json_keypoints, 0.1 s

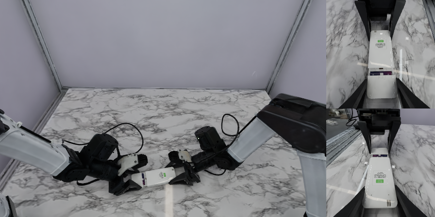R 208 -26 12, -17 87 -45, 98 19 0, 55. L 184 89 20, 14 -71 -69, -98 -20 1, 54. Camera -166 2 638, 76 0 -65, 1 -100 1
{"right": {"points": [228.7, -131.0, 66.7, 171.7, -33.2, 12.2, 244.9, -18.9, 12.3]}, "left": {"points": [167.4, 174.6, 102.6, 148.1, 81.8, 20.3, 220.7, 96.8, 19.7]}}

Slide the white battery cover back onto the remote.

{"right": {"points": [228.7, -131.0, 66.7, 191.8, -29.3, 12.3, 224.7, -22.9, 12.3]}, "left": {"points": [170.6, 167.7, 101.9, 154.2, 75.7, 19.2, 220.8, 89.0, 19.1]}}
